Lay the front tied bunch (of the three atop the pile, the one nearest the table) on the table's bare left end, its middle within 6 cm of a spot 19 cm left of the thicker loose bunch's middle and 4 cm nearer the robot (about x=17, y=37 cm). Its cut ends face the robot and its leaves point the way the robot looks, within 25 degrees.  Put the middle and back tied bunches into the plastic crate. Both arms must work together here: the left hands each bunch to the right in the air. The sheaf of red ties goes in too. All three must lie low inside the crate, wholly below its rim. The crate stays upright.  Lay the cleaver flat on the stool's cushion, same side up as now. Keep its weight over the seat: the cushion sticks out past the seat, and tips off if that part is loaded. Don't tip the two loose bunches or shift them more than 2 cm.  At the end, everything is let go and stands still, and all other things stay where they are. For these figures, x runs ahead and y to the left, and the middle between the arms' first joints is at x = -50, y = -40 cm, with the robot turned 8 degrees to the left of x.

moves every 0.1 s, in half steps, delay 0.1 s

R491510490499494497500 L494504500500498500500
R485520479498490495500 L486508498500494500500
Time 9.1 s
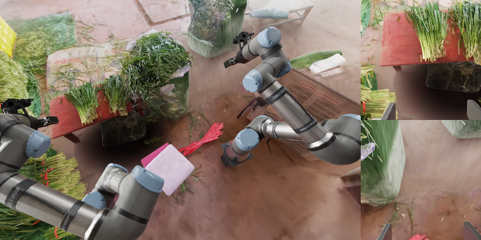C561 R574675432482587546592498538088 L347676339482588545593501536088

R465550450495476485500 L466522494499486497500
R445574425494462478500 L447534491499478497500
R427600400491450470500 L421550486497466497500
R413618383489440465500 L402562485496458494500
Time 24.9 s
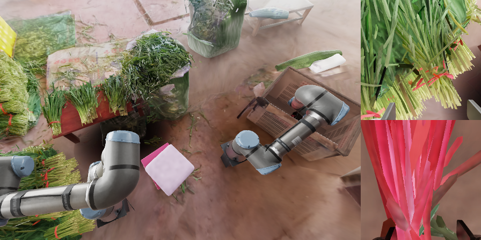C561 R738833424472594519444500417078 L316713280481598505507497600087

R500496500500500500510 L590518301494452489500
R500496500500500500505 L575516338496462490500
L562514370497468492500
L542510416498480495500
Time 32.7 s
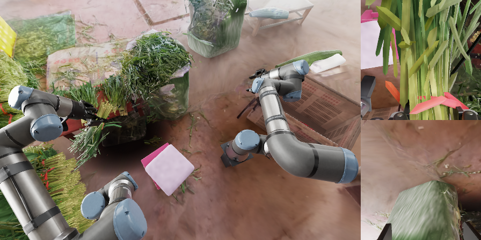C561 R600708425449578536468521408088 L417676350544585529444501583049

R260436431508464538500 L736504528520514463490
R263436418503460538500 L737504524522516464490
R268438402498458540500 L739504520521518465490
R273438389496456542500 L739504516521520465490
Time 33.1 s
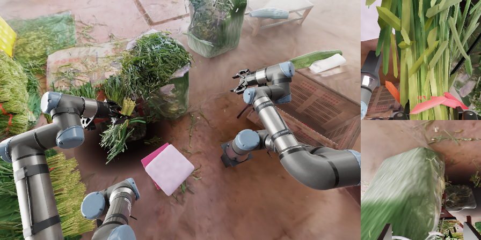C561 R574702418435570531477520405088 L441677354556576533448501586049

R279442374491454542500 L733506514518522467490
R284444363487452542500 L725506512518522467490
R291446351483448541500 L688504508516518472490
R297448343481448540500 L650504505512514477490
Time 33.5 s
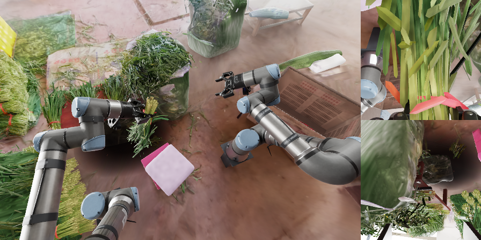C561 R547694405420558515492515401088 L469678357568565533456501590049

R303452334479446539500 L600500501509510484490
R307454330477446538500 L561498500504506491490
R315456326476446537500 L533498499502504494490
R322458325474446537500 L516496498
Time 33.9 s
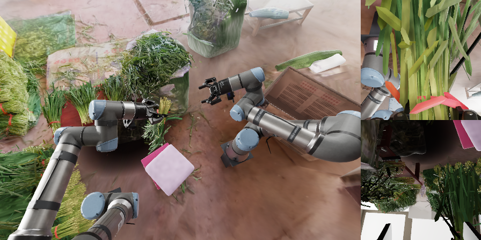C561 R522688386410544492512508401088 L483679358575558532460500592049

R354466352477454529500 L507496499
R385474377481462525500 L505496498
R425484416487474516500 L503496499
R455490448492484510500
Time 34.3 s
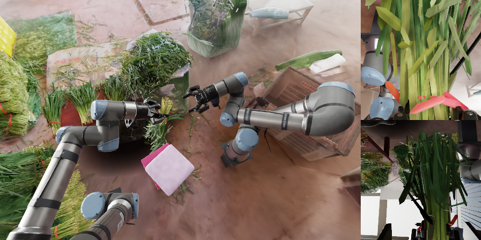C561 R504684368409530471531501405088 L485679358575558532461500592049

R477494473496492505500
R488496486
R496498494
hold
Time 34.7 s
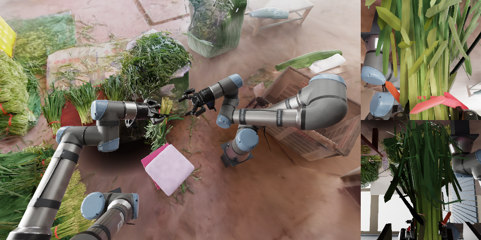C561 R500683363410526465536500407088 L485678357576557532461500592049

hold
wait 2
R490502498
R481506494
R459512485
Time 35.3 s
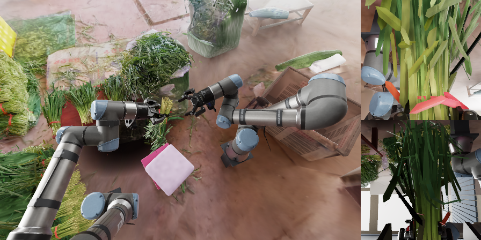C561 R499683363410526465536500407088 L485678357576557532461500592049

R438518476
R424522470
R413524465
R414524466
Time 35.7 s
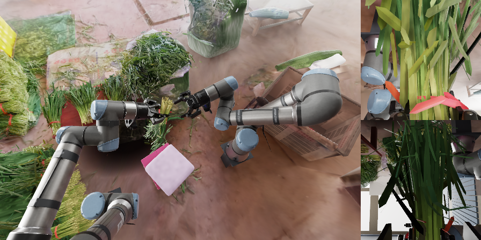C561 R493685361410526465536500407088 L485678357575557532461500592049

R416524467
R424522470
R429520472
R438518476
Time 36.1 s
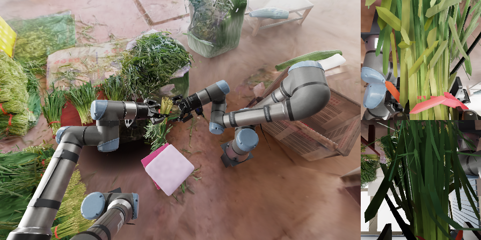C561 R482688356410526465536500407088 L485678357575557532461500592049

R444516479
R461512484
R474508489
R485504494500500500460
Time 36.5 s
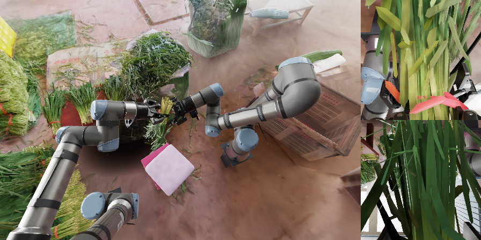C561 R476690354410526465536500407088 L485678357575557532461500592049

R493502497500500500460
R496502498500500500460
hold
R500500500500500500460
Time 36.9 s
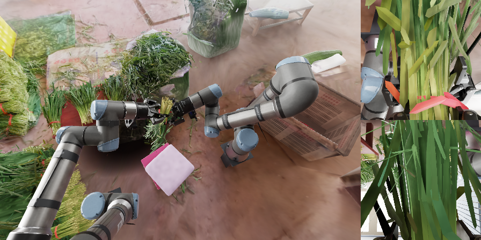C561 R475690353410526465536500407069 L485678358575557532461500592049

R500500500500500500460
R500500500500500500460
R502500501500500500460
R502500501500500500460
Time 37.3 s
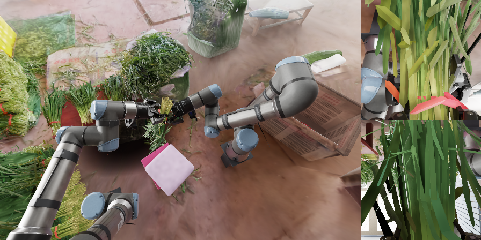C561 R475690353410526465536500407060 L484678358575558532461500592050

hold
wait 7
L501500498500500500538
L501500498500500500538
L501500498500500500538
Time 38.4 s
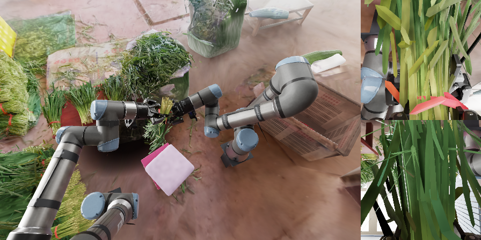C561 R475690353410526465536500407060 L484678358575557532461500592050

L501500498500500500538
L501500498500500500537
L500502500500500500523
L500502500500500500508
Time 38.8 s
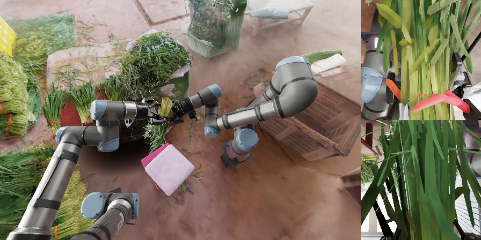C561 R475690353410526465536500407060 L485678357575557532461500592084

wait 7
R515502511507500499490 L486490496498500504500
R531504520514500497490 L473482491498500506500
R571508547532500492490 L433458474494500515500
R609510572547500485490 L399436462491500522500
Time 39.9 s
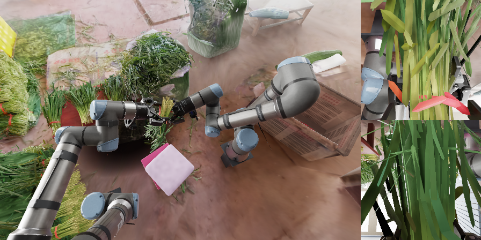C561 R476690354410527466536502407060 L483678357575558532461500592088

R646514596562500481490 L356428450488500529500
R672516612572500478490 L327426442486500533500
R688520621580500475490 L303444441484502537500
R697520624583500474490 L290460442484502539500
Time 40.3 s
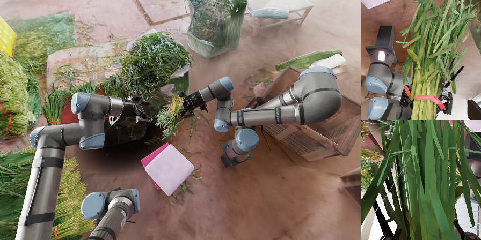C561 R491691365412541475536522409060 L468670353568568529461500592088

R703520627583500474490 L283480448484502539500
R705518628583500472490 L280496451484502539500
R705518626582498471490 L277506453484502537500
R705516626580496471490 L275512457483502536500
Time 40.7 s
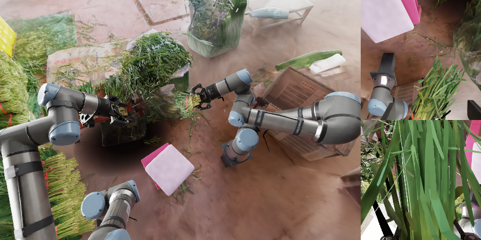C561 R515694381417556492540547421060 L442667347555580524461499592088

R706516624578492470490 L273518456483502536500
R706516624574490468490 L273522456483502536500
R707516622571486465490 L275528453484502537500
R705514621568484463490 L275534451484504537500
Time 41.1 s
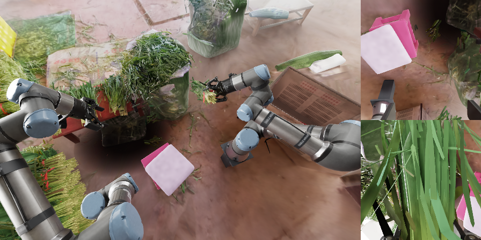C561 R540696397425565510549565442060 L414669342542589518462499592088

R705514621564480462490 L278542445484504537500
R705516621559476458490 L280548440484506537500
R708516620554474453490 L282556434485506535500
R710516619551470452490 L285564429485508535500
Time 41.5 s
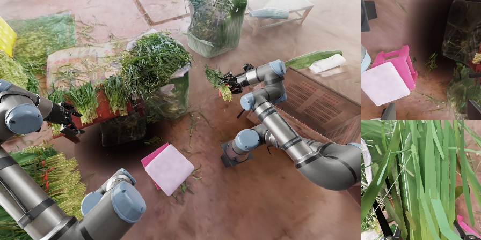C561 R564698412435572524563569465060 L387674336528595512463499593088

R712518615544468447490 L292572423486508533500
R715518613540464445490 L297580416489510532500
R720518601535464443490 L303590412489510532500
R725518590532462444490 L309598408489512532500
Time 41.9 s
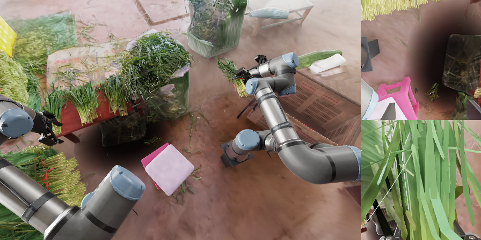C561 R589700426447579532580558487060 L362683328514599506467499594088

R729518575528462449490 L317610408489512532500
R732518561525462452490 L325620406488512534500
R736516543521462457490 L336636409489514537500
R739516529518462462490 L348648412488514538500
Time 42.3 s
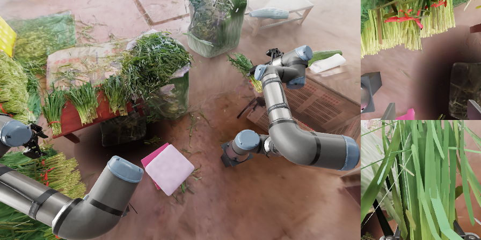C561 R616702436460585535591540507060 L339696317501600501472499596088

R739516514514464467490 L370660421488512538500
R740514502512464471490 L391668428490512539500
R741514491509464473490 L421646445490508533500
R741514480507466477490 L446622458493508527500
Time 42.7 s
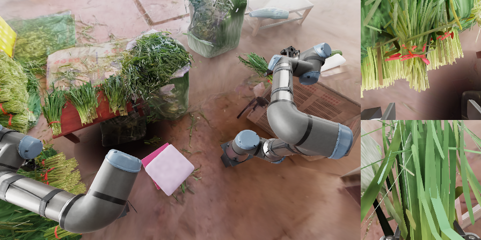C561 R645704439468588535594525524060 L322714308485599497477500597088

R738512470507466479490 L468582473494504519500
R738512461505466483490 L483550484497502512500
R736512456503466484490 L492526492498502506500
R735512452502468486490 L497514497
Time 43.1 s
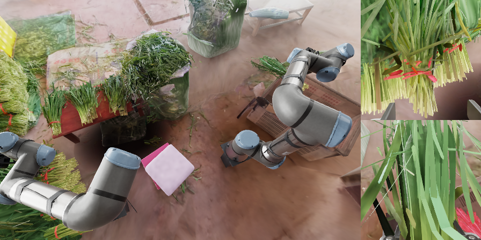C561 R673705436471590533591515538060 L317726304475597495479500598088

R735512452502468486490 L499506497
R734512449501468487490
R734514449501468487490
R734514449501468487490
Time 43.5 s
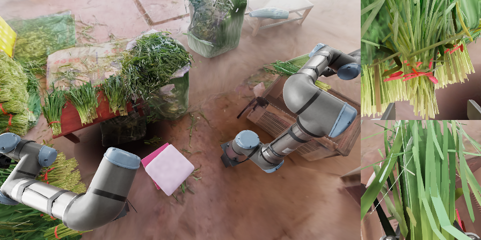C561 R702706431472591530586510550060 L317727304475597495480500598088

R734514449501468487490
R734514449501468487490
R727514450501468487490
R720514452501468487490
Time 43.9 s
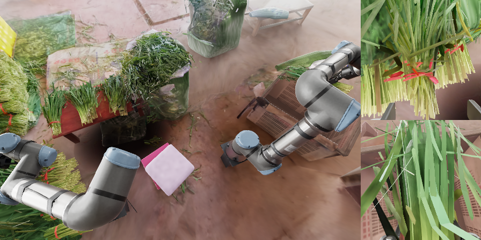C561 R730708425474593527579505561060 L317727304475597495480500598088

R683512458500474489490
R647510466499480491490
R595508475500486496490
R556506485499492497490
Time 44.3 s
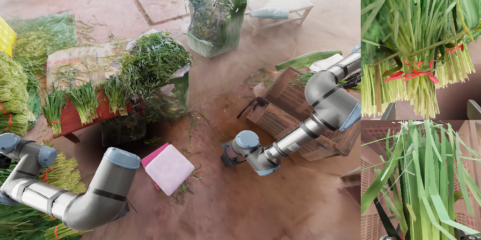C561 R753709420475594525572501570060 L317727303475597495480500598088

R530504491
R515502495
R508502497
R503502499
